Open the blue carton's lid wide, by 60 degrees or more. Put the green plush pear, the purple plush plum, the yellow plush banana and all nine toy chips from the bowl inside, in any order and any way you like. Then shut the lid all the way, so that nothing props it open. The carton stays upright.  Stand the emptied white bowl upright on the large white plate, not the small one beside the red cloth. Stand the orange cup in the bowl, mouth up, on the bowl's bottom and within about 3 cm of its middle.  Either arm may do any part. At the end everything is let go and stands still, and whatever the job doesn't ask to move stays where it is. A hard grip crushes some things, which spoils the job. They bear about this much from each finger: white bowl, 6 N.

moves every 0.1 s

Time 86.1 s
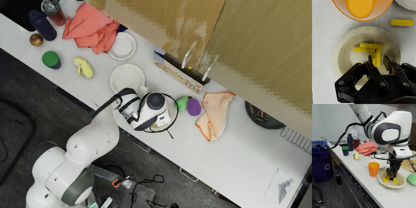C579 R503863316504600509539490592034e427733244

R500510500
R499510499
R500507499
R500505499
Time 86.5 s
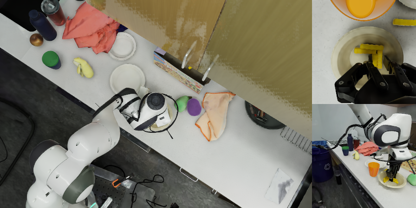C579 R503865316503600508539491592034e428733245

R500503499499499500500
R500503498498499501500
R499503497496499501500
R498503496495499502500
R498503495493499503500
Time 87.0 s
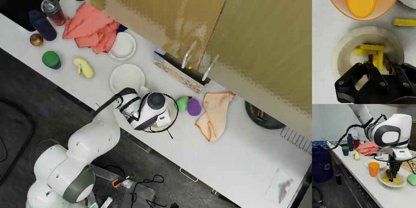C579 R502865315502600508539492592034e428734245

R498504493491499503500
R499503494492499502500
R501503494493500501500
R501503494494501500466
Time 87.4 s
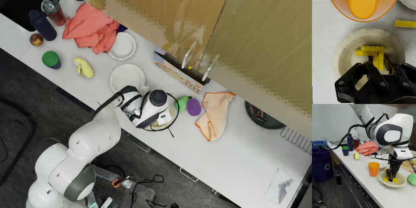C579 R502865315500600504538496592032e428735246

R501503494495501500466
R501503494495501500470
R501502495496501499478
R501502495497501499478
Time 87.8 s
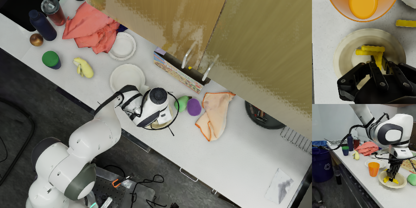C579 R502866315500600501538499592022e428735247

R501502495498500499478
R501502496
R501502496
R501502496
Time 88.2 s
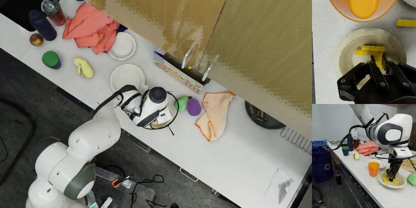C579 R502866315500600500538500592022e428735247

R500502497
R499492495
R497483493
R496467495
R495451499
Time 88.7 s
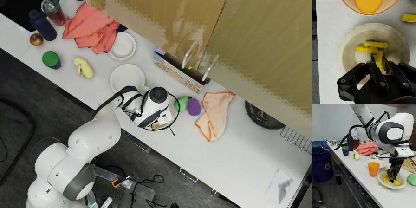C579 R503864311501600497538503592022e428734246

R494439506503500501490
R493433511504500501490
R493442512505500501490
R492454511504500501490
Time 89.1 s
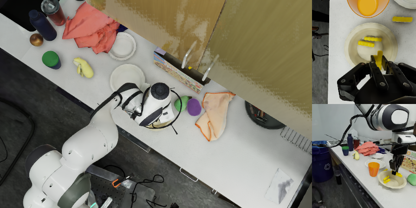C579 R504850312500600497538503592022e426731240

R492470510504500501490
R492481509503500500490
R492486509503500500490
R492487509503500500490
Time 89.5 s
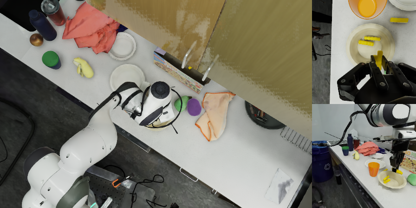C579 R504847312500600497539503592022e425730239

R492487509503499500490
R493487509504499500490
R493488508503499500490
R495490506
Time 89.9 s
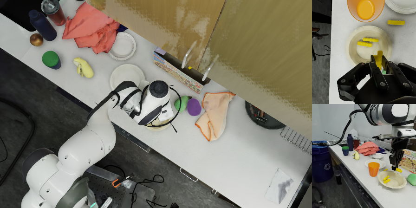C579 R503844313501600499538501592022e424729238

R496495503
R497499501
R498502500
R498503500
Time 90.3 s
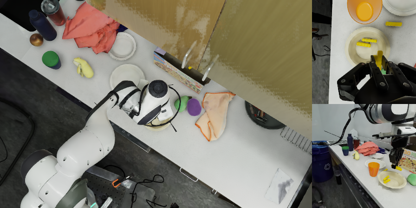C579 R502843314501600499538500593022e424729237

R498503499
R499503499
hold
hold
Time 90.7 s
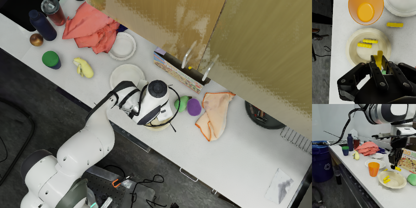C579 R502843314500600499538501593022e424729237

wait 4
R501500502
R500500502
R501500502
R504494506502496497490
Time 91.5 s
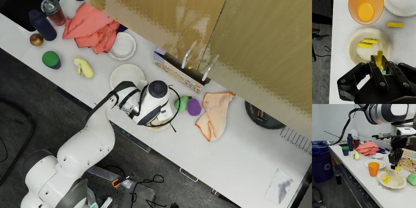C579 R502843314500600499538501592022e424729237

R507488510502491494490
R512479515503484489490
R516473517503479485490
R518469519503475483490
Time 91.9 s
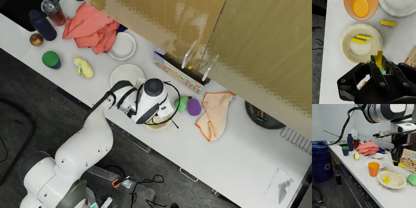C579 R505838319510599504526493596022e423728235

R517469519502473482490
R516471519502473482490
R515473518502473482490
R515476518501472481490
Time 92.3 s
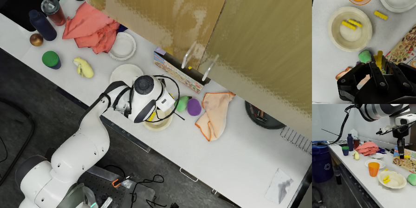C579 R511829326525596512501487599022e422727233

R515477518501472481490
R514479518501472481490
R514480518501472481490
R514482518501472481490
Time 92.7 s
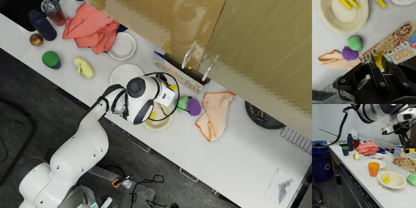C579 R516822333538589524474486595022e421726232

R515483518501472481490
R516485517501472481490
R517487517500473481490
R521490523500473480490
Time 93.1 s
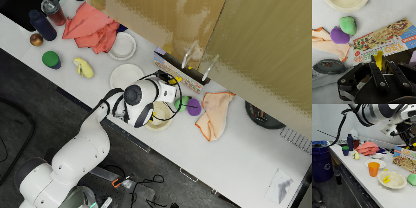C579 R521816339545581538448489585022e422726232

R524494530501474480490
R535500547502478482490
R546506560502483484490
R556511573502489487490
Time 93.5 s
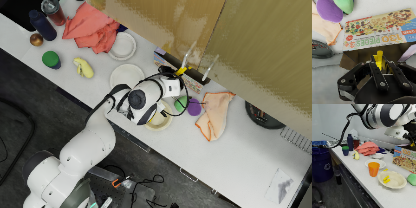C579 R528813349549571550432495573022e427730238

R562515581502493490490
R557530576499496495490
R550544568496497499490
R537558551489497505490
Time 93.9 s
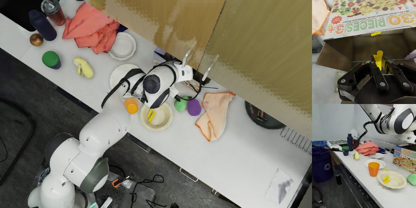C579 R542821367549570551430497572022e438743253

R527565538484497510490
R520563528481496514490
R516559523480496516490
R515551521482496514490
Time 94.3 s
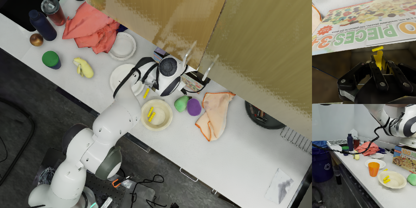C579 R546838372536585537431498572022e446758262

R515547522484496512490
R512539521488495509490
R510532519492495506490
R508523516495495503514
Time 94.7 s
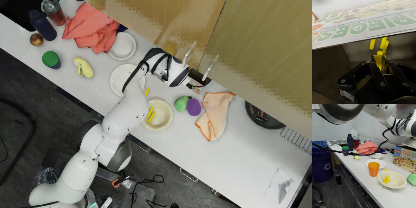C579 R548847374526593527431498572022e453773267

R505515512497496501514
R503510509498496500514
R500508507498496499506
R498508505498496500500
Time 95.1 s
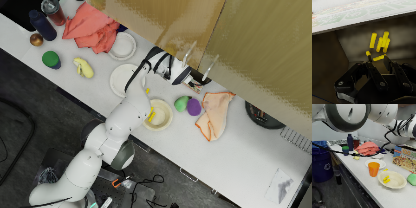C579 R550848376526593527431498572036e455780268

R497509503497496500500
R498507503498496500500
R499504503
R500501502
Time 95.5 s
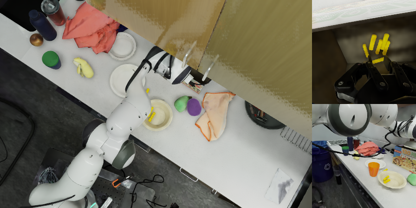C579 R549851377525593526428499570036e455783269

hold
hold
hold
hold
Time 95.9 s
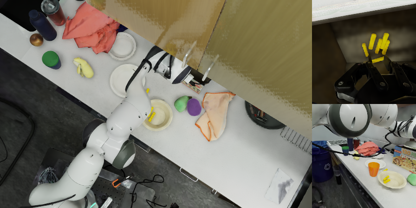C579 R550850377525593526428500569036e455783269

hold
hold
hold
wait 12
R498490498503501497500
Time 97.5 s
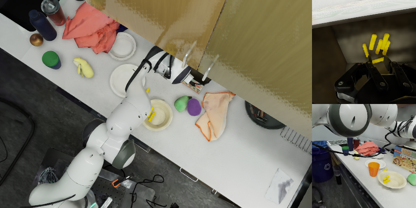C579 R550850377525593526428500569036e455782269

R496481496506501494500
R494465492513501488500
R489453487517500484500
R483447479519500482500
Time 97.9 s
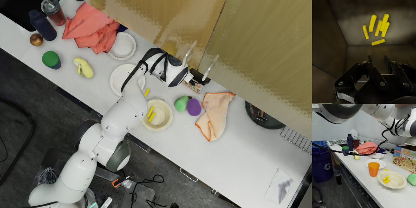C579 R554832382541581543428500569036e450768266

R472461465516500485500
R455492440507501493500
R443517423501501498500
R431538408494500505500
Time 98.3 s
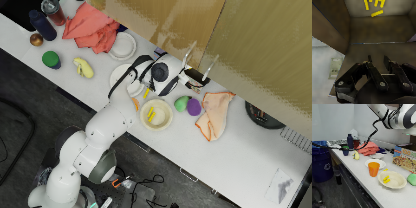C579 R550806375554563556428499570036e440748256

R422551399489500509500
R413563400484497513500
R408565406481494514500
R407559427478490514510
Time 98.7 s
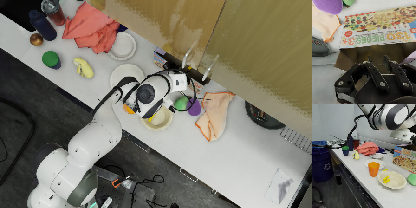C579 R529820349545575547429499570037e429732241

R414539450477486513510
R423524473477483512506
R431519486477482512500
R440518494478482511500
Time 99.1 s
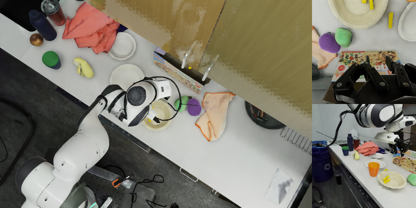C579 R504832336525591532420501560045e422727232

R448520498479483510500
R460517502482485508500
R469512506485487506500
R483506511490489503500
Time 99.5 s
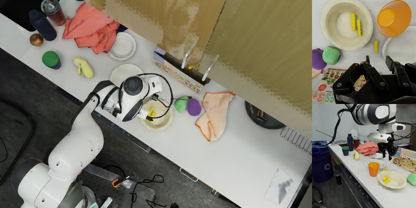C579 R488839332510598517413500549045e421726232

R492503514493491501500
R501500516496494499500
R506498518497496498500
R509497519499497498500
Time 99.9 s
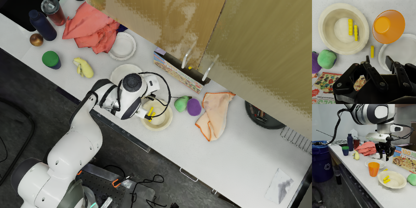C579 R485841331506599513411500546045e421726233

R510496520499497497500
R510496520499497497500
R510495519499497497500
R510495518500497497500
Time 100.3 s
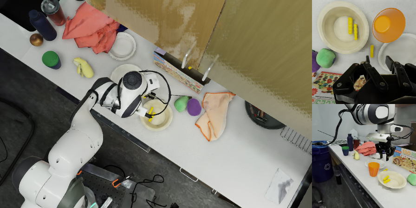C579 R485841332507599512410501544045e421727234

R510494515501498498500
R508494510
R506494505
R503495501
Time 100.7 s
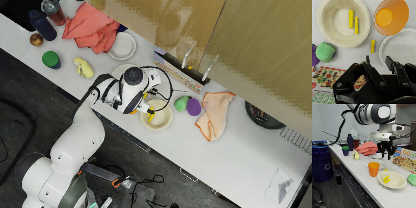C579 R487840336508599512410502543045e422728237

R501497499
R499499498
R498500497
R498500498
R498500498
R498500498
R498500497
R498500497
R498500498
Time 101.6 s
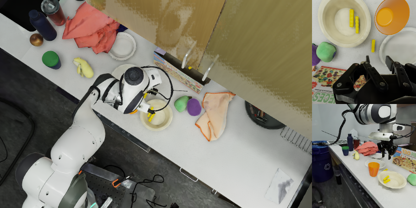C579 R488840336508599512410502543045e422728237

R499499498
R499498499
R499498499
R499498499
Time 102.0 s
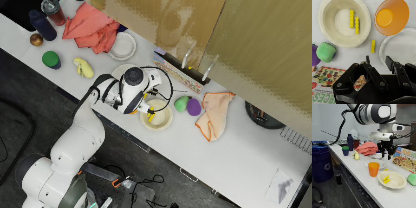C579 R488840336508599512410502543045e422728236

hold
hold
hold
hold
hold
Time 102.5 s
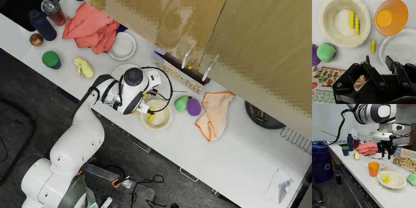C579 R487840335508599512410502543045e422728236

R504511506498500501480
R507520511495500503480
R508537512491499505484
R509550513489499507493
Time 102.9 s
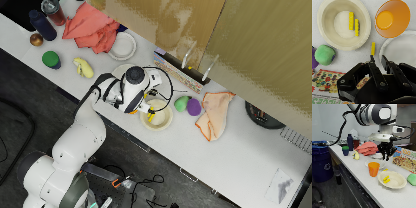C579 R487844335506600508410502543025e424730239

R509554514490499506500
R508553513492499506500
R505544511495500504500
R502534508498500503500
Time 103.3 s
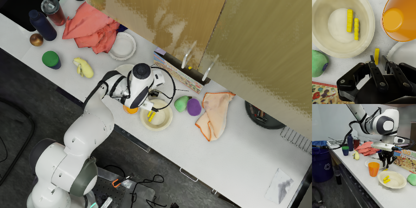C579 R488859335502600500409502541025e429736248

R501522508
R501515508
R502512509
R502512509
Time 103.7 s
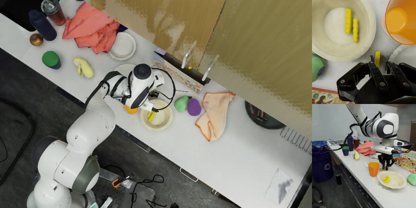C579 R488862335501600498409502541025e430737250

R501514508
R500515506
R500513506
R500511506
